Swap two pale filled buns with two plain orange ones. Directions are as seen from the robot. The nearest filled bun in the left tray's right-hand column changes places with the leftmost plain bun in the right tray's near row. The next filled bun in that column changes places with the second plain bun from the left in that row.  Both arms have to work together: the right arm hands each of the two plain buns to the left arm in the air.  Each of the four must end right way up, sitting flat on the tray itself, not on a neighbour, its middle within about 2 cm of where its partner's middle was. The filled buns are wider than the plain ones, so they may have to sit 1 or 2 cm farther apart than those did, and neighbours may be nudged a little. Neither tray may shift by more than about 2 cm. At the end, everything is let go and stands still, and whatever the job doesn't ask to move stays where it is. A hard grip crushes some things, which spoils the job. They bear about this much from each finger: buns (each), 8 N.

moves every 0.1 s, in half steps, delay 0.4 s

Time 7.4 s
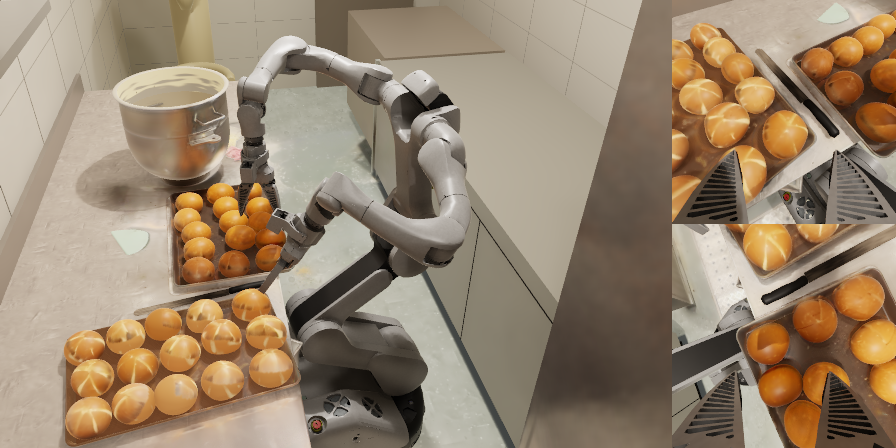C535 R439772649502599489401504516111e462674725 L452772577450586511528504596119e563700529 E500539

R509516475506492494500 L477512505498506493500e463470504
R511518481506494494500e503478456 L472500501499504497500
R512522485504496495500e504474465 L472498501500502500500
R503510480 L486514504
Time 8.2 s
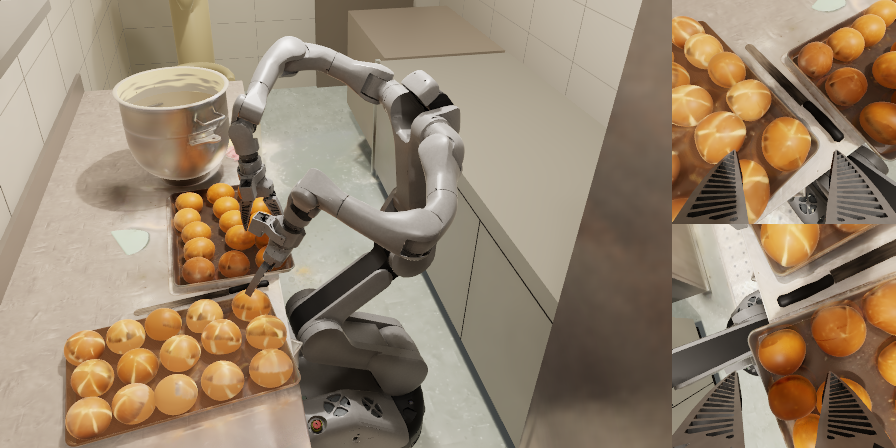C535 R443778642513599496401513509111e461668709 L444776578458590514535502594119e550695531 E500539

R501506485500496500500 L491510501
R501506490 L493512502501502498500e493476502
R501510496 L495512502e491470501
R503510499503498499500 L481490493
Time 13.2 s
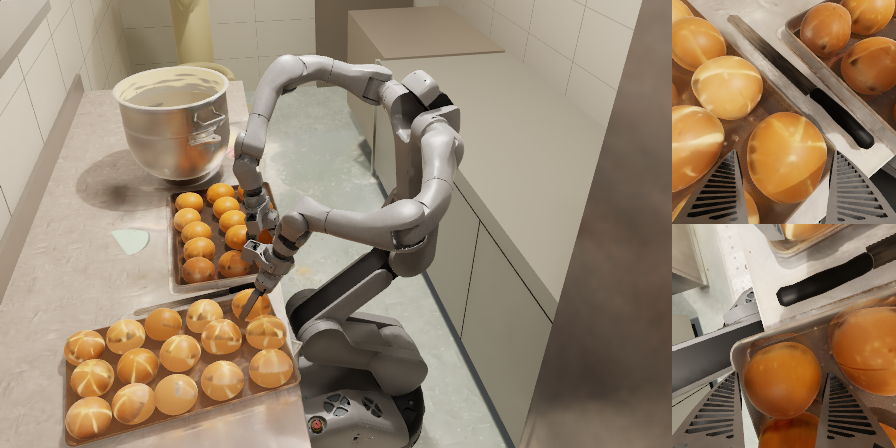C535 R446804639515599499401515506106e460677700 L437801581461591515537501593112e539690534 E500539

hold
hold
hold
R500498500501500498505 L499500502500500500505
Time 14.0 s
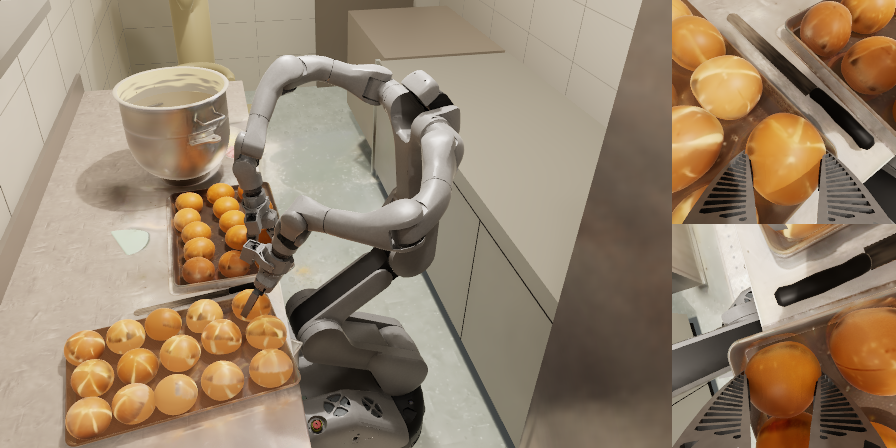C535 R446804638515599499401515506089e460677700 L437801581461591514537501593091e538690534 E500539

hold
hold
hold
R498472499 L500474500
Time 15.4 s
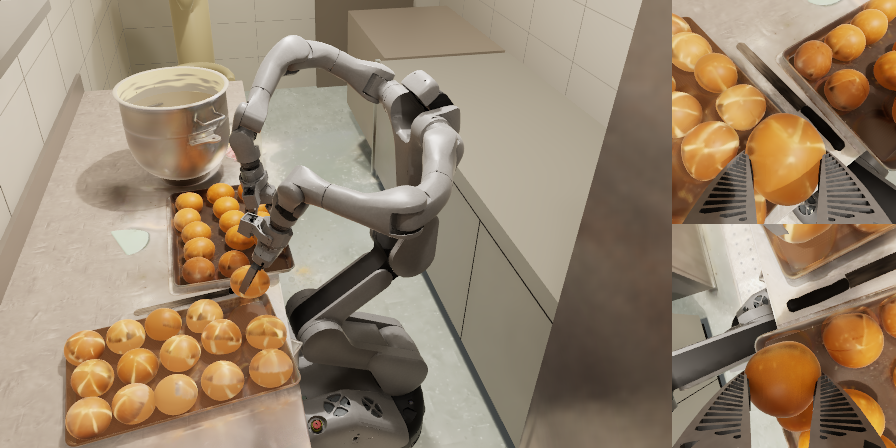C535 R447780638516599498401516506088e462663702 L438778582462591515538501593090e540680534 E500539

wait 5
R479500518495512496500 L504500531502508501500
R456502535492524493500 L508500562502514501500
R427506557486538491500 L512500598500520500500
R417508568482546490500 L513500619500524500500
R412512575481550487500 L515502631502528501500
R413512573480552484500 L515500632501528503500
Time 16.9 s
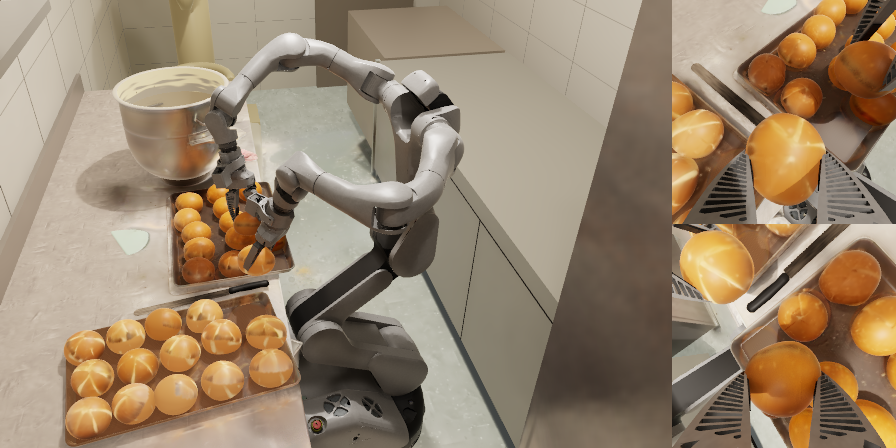C535 R428778653520595478411527538088e462668721 L441777607464591522555501584090e531679539 E500539

R470512530494518494500e499534510 L509570571502514501500
R493512514499506497500 L505588534503506499500
R504508501 L507584511
R505508504 L507570509
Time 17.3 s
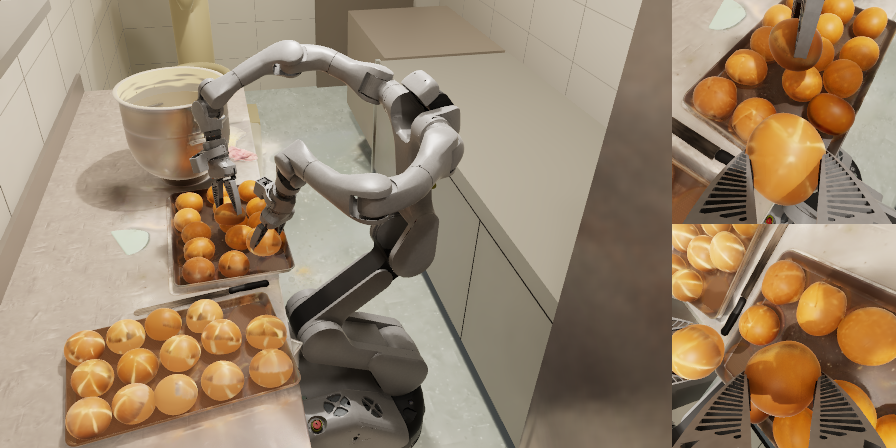C535 R411779666517590460429539559088e463676730 L444779632468590528569501573090e521679546 E500539

R504506501 L504552508
R502506501 L504538508
R502504501 L502518507500500500514
L502506505500500500514
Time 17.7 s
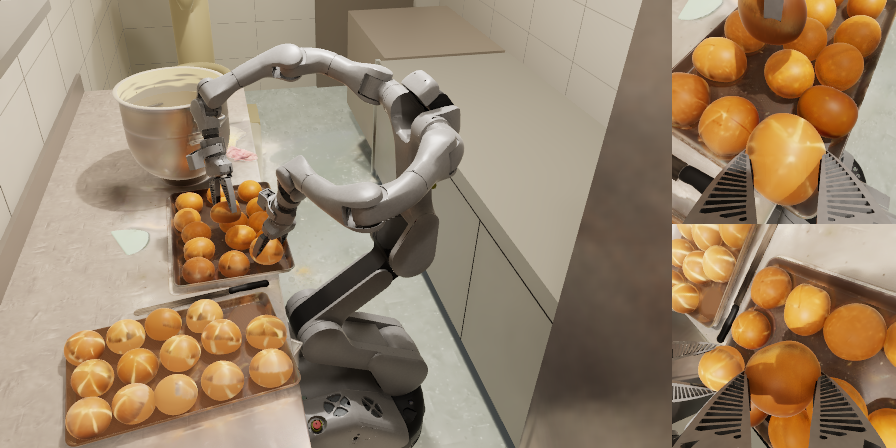C535 R409780669516589458433541562088e463680731 L444794638469590530572501570090e516687550 E500539

L501502504502500501509
L501502503
hold
L501502504
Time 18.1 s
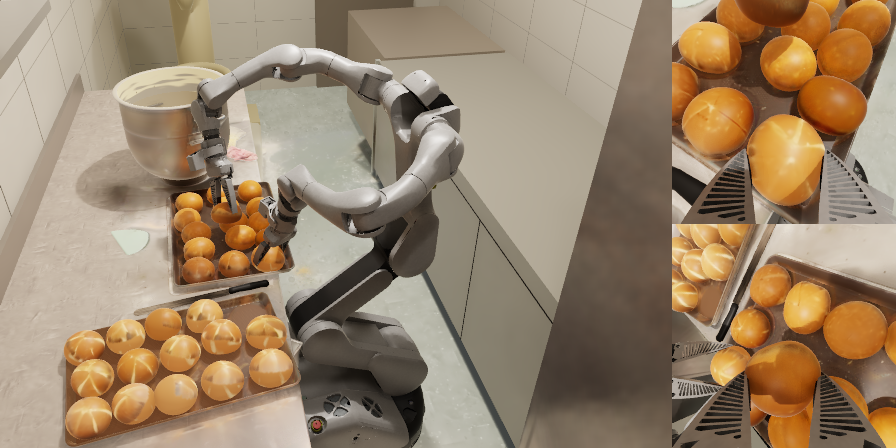C535 R409781669517589458433542562087e463680731 L445800638470590530572501570098e516691550 E500539

hold
hold
hold
hold
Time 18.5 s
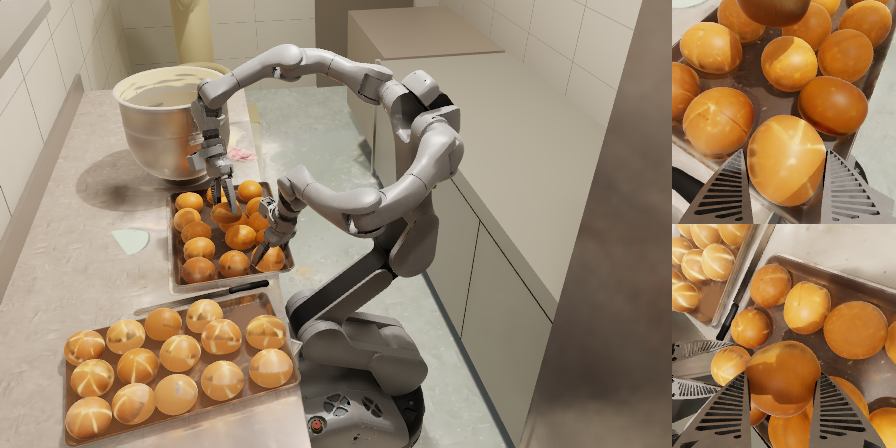C535 R409781669517589458433542562087e463680731 L444800638469590530571501570103e516691550 E500539

hold
L504476495
L509452493
R521500478 L502422488497500503500
R544500454 L494406487494500504500
R566494432 L456426512490498516516
R577494421 L423454537485496524516
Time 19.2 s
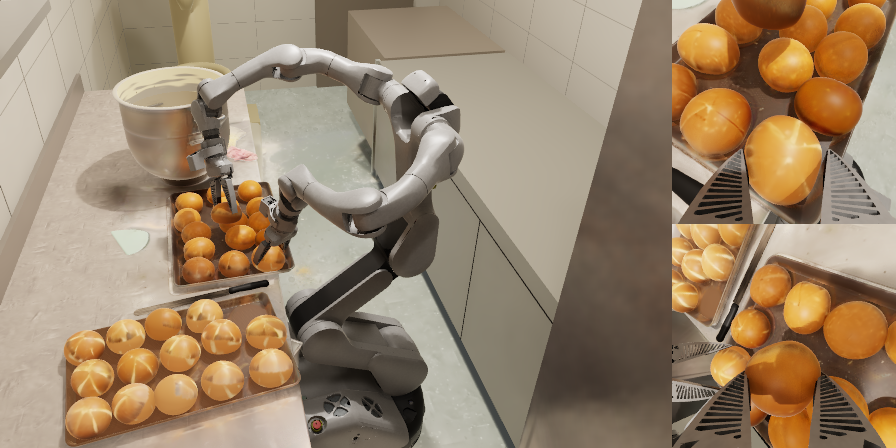C535 R409781669517589458433542562087e463680731 L446798639470590531572500570103e516690550 E500539

R571494430 L432472548489498519508
R557494446 L444480544490498516500
R539494456 L469490523495498509500
R529492461 L492496512
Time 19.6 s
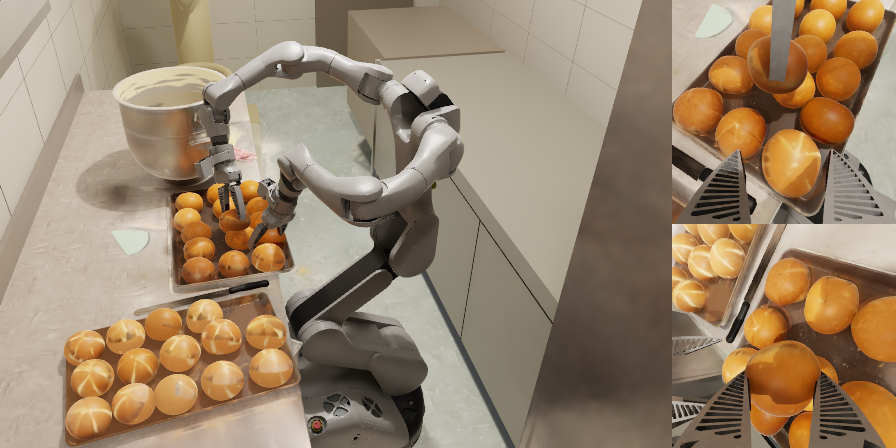C535 R419782658517589458434542562087e464679733 L441783639463589526570509570113e516683551 E500539

R512492477 L498498499
R501492492 Le499488502
R495494496 Le499488502
R495494496 L497496501
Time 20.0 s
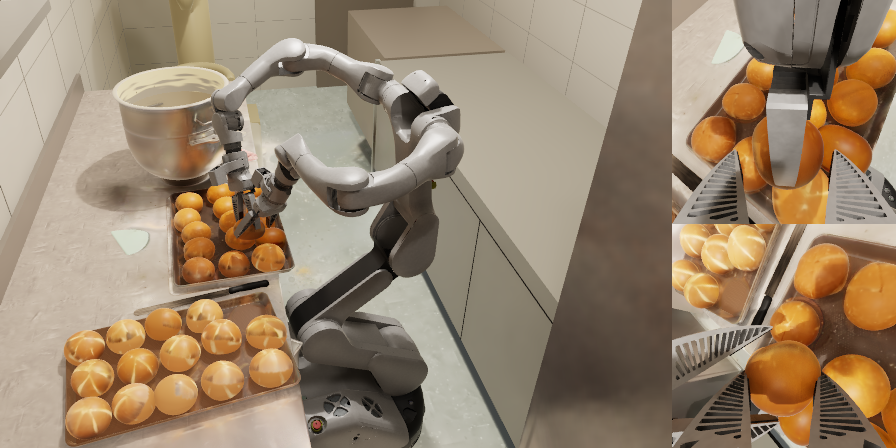C535 R431782648518589458434542562087e465678735 L432780646455587521568519570117e509682559 E500539

R495494496 L502498501
R495494496
R497496497
R499498497
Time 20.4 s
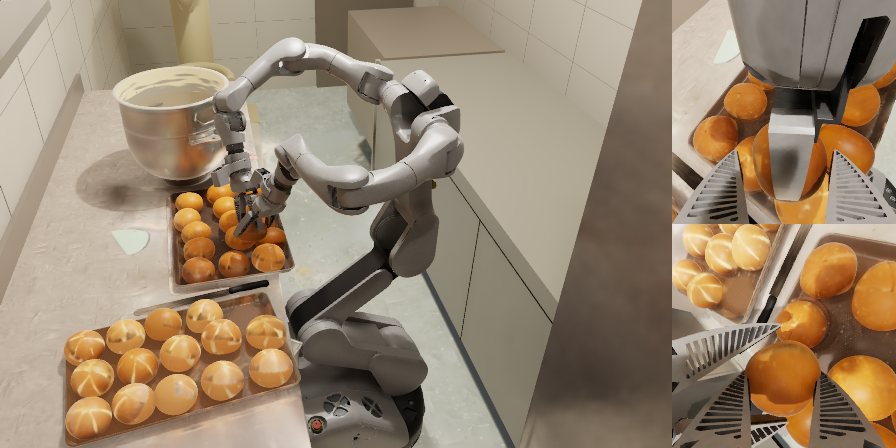C535 R433782646518589458434542562087e465677735 L431780646454587520568519571117e509680559 E500539

hold
hold
hold
hold
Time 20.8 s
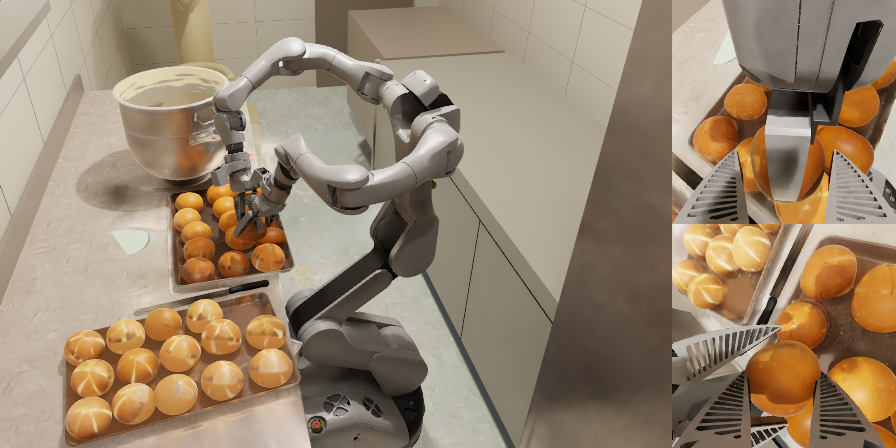C535 R432781646517589458434542562087e465677735 L431780646454586521568519571117e509680559 E500539

L501502503500500500470
L503502503500500500470
L501500503500500500487
hold
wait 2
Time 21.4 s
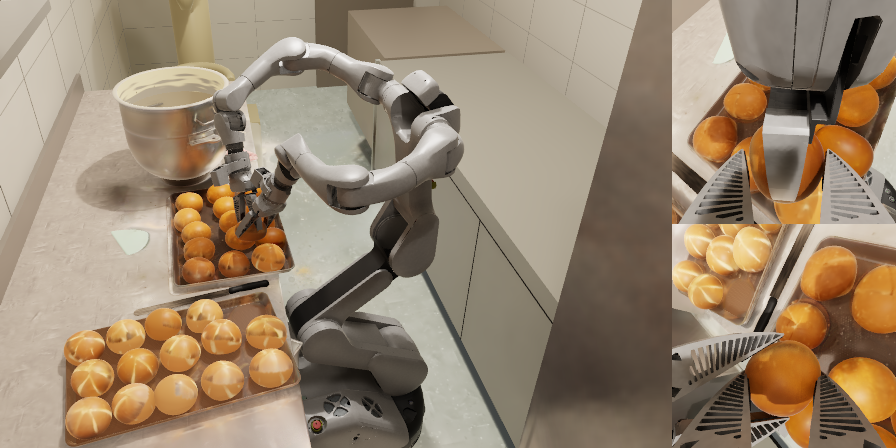C535 R432781645517589458434542562087e465677735 L432780646454587521568519571093e509680559 E500539

hold
hold
L500500500500500500495
L500500500500500500495
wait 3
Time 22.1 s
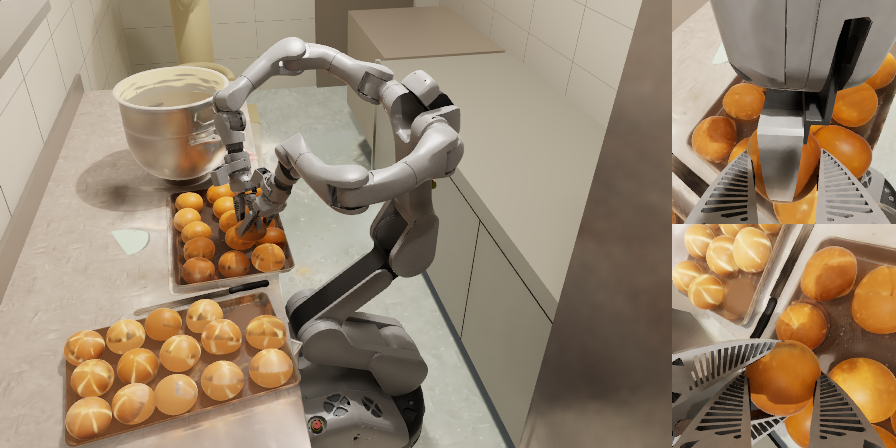C535 R432781645517589458433542562087e465677735 L432780646454587521568519571086e509680560 E500539

hold
R500498500501500498518
R500498500501500498518
R497486508500500500511
R495472515
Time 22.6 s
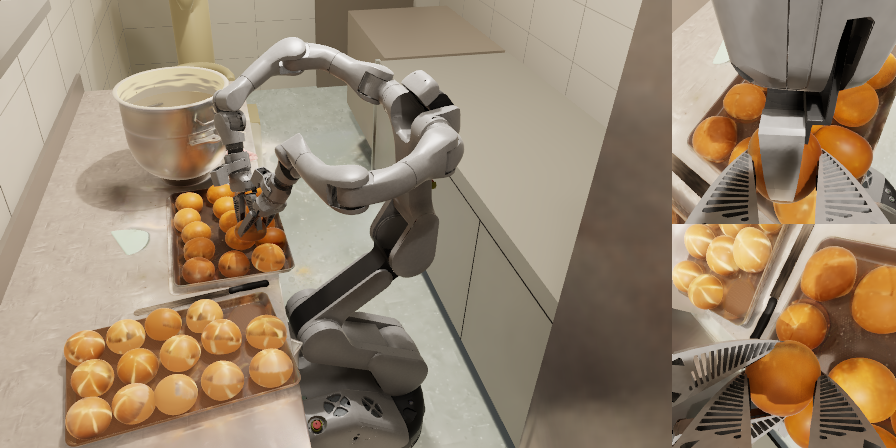C535 R432781645517589458433542562087e465677735 L432780646454587521568519571084e509680560 E500539

R487438531
R481412542
R487432538502480505500
R502466530507460509500
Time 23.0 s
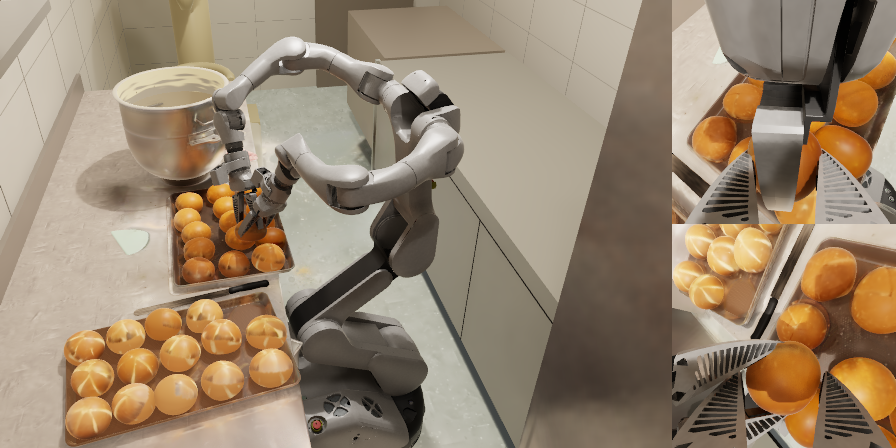C535 R432779646517589458433542562103e465676734 L432780646454587521568519571084e509680560 E500539

R519500517508452507507
R526514511508448507507 Le499490504
R527518507507448509505e497476473 Le499488504
R526522511509448510500e497476478 L497496501
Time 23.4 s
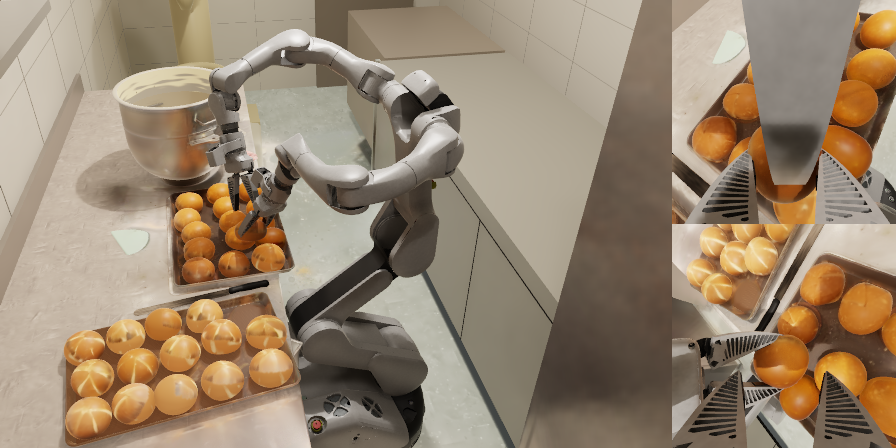C535 R429767653518590460429540558103e466671736 L432780646454587521568519571084e509680560 E500539

R521516507509448512500 L504498472
R523518508509448510500 L508498441502496501500
R523520512509448510507 L505494402504490501500
R523520512509448510507 L508492382508488501500
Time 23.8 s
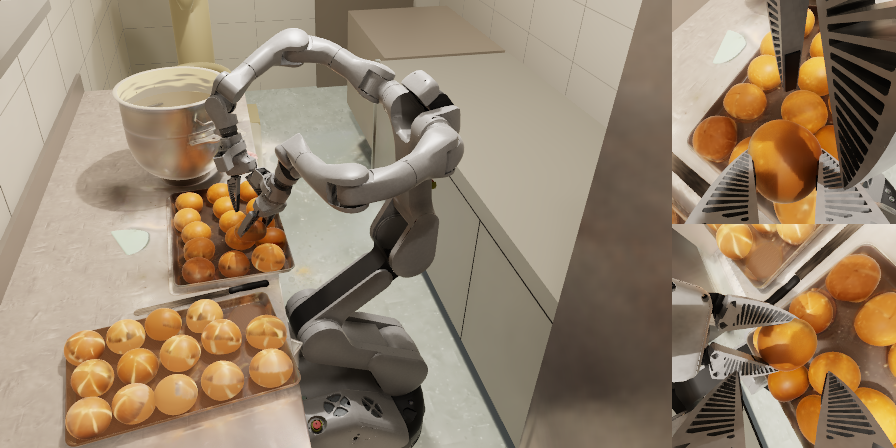C535 R433770657524594475409531526109e465668730 L431780646454587521568519571084e510679559 E500539

R523520514509448510505 L510494370510484501500e594518414
R521520514509448510500 L512494371510482501500e601520423
R523528514509448510500 L521504369511480500500
R524538517509448510500 L521502369513476500500
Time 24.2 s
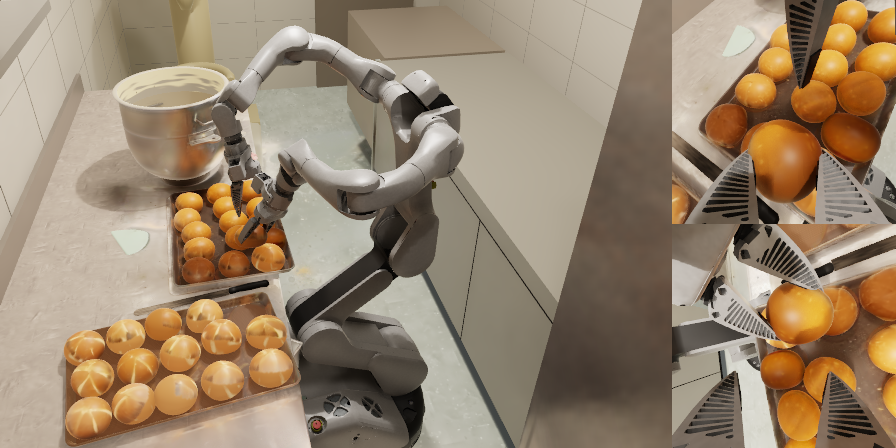C535 R437773659523597490403522492113e464664726 L433779634454586522566517573084e517679550 E500539

R519556513506466506500 L514496371516474503500
R512568508504484501500 L511494372518472504500
R507548511 L511528391516474502500
R507522509e495516502 L509562408512478502500e562536488
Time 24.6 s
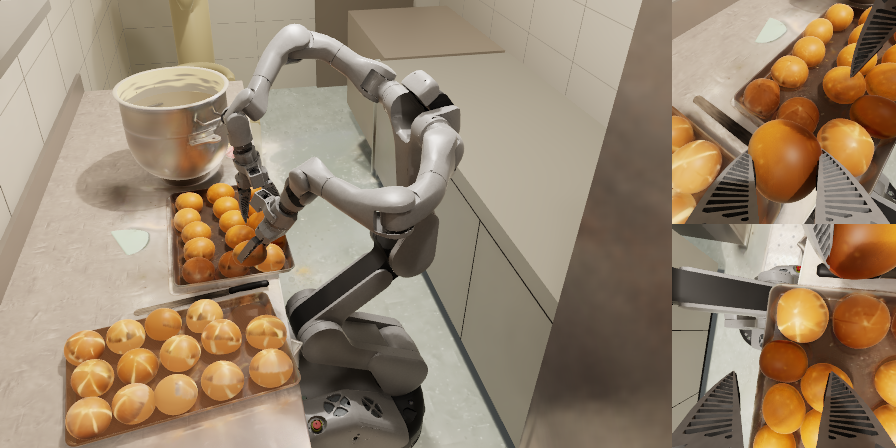C535 R441779661516599504411516457115e464662724 L435777609450584523556512582083e537682536 E500539

R498506506 L509584450508488501500e527546495
R501504504 L514600486503496497500
R501504504 L508586503
R501502504 L502566505
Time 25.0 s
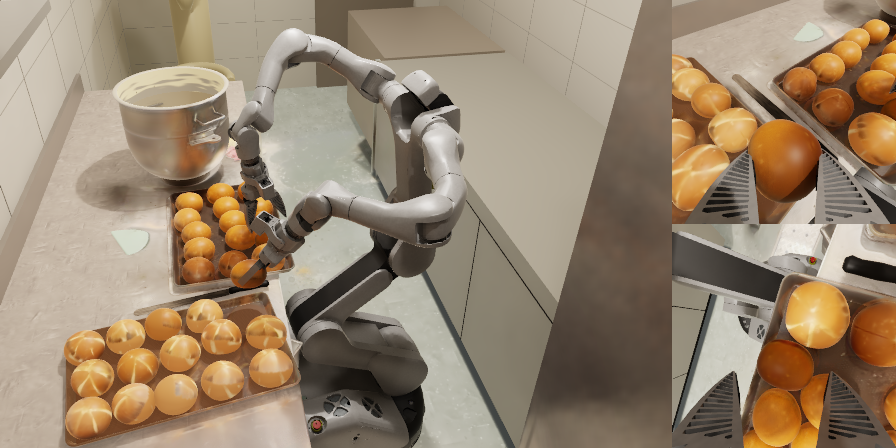C535 R443787662514599508417516447115e463664722 L436779586444579522541503591083e554684529 E500539

R499502504 L502548505
L501534504
L499516504502500501514
L499506504502500501514
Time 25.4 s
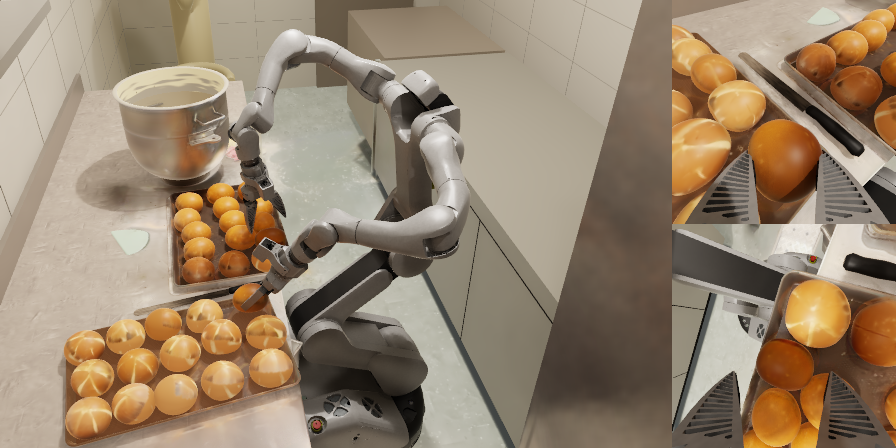C535 R443788662514599508417516447115e463665722 L438796581443579522538502593083e556691529 E500539

L499502502500500500508
hold
hold
hold
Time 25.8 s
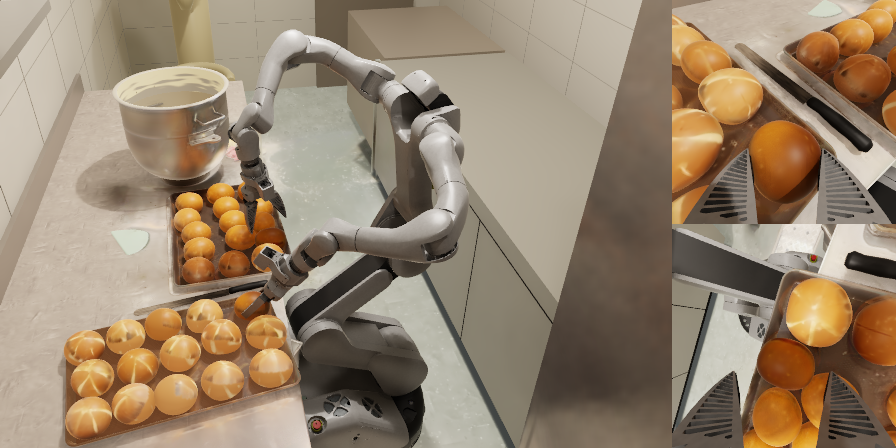C535 R443788663514599508417516447115e463665722 L438801581443579522538501593092e555694529 E500539

hold
hold
hold
L508474496
